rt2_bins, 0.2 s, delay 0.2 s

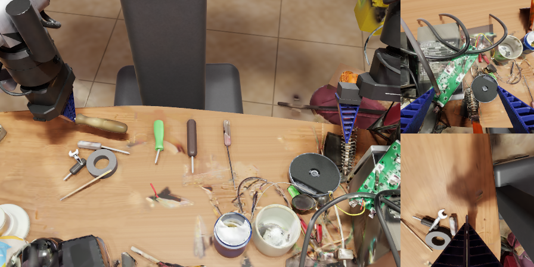R 184 -216 58, 0 1 -100, -98 20 0, 4. L 337 336 197, 53 -8 -84, -15 -99 0, 103. Camera 650 36 753, -52 2 -86, 3 100 0

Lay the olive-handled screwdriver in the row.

0 131 136 128 128 128 173 255 128 128 128 128 128 128 0
